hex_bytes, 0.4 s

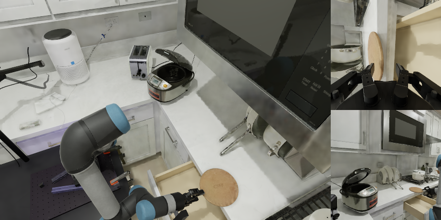R 154 919 330, 83 42 36, -38 91 -17, 51. Camera 927, 0 72 70, 100 0 0

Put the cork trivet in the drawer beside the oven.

7FD71D9B87ED8007F9ABF
